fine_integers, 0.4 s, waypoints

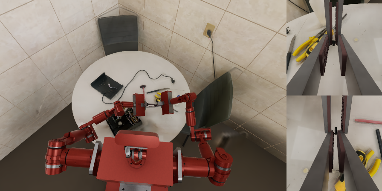R 470 -102 90, 20 54 -82, 94 13 31, 5. L 465 -80 96, 27 -84 -48, -94 -13 -31, 12. Camera -119 -17 1225, 51 2 -86, 7 -100 3
46982,-10218,8982,-17637,-22132,-8404,455,46514,-8031,9616,16400,-17163,12771,1233

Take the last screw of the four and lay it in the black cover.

46984,-10229,8981,-17639,-22139,-8403,0,46500,-8033,9554,16402,-17151,12786,0
